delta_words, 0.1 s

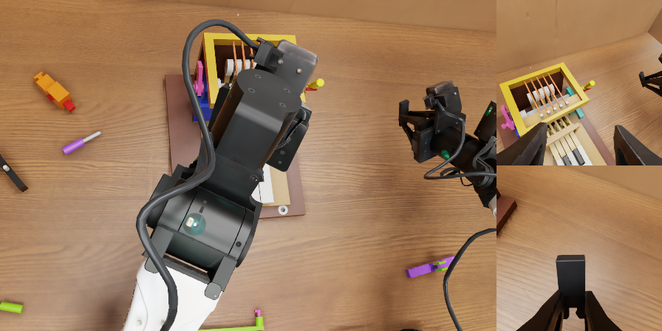R 480 700 327, -27 68 68, 90 -7 43, 17. L 150 478 234, 47 52 72, 88 -17 -45, 49. Camera 860, 22 93 28, 97 -23 0

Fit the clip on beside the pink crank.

R left 63 up 59 away 15 tipaway 15 ccw 18 tipright 7 close 17 L right 5 down 14 away 5 tipnear 2 open 1
